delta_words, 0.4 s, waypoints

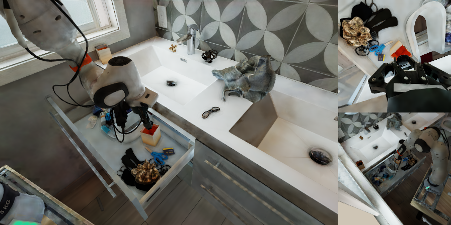R -131 575 517, 12 99 9, -35 -4 93, 45. Camera 447, -4 70 71, 100 5 0

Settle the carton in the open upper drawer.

R right 1 down 12 away 2 tipaway 0 close 41
